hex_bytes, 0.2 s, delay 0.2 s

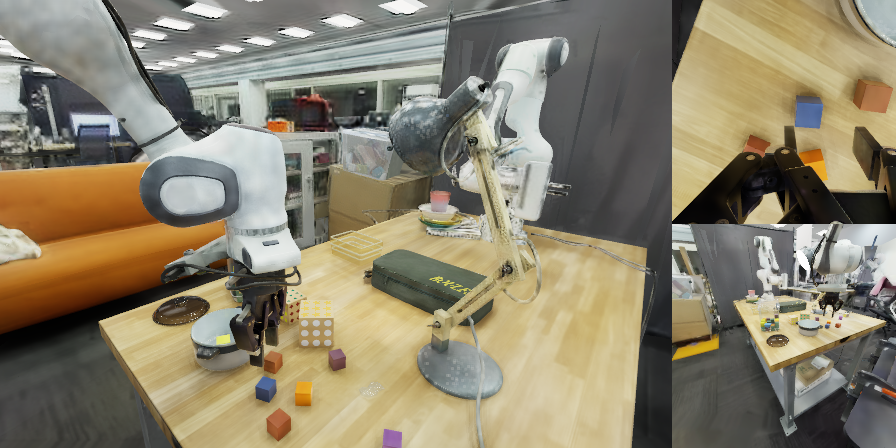R -112 353 454, -1 100 0, 27 1 96, 46. Camera 440, 0 29 96, 100 -1 0

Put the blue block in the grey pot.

8067FF7F98038017F879E
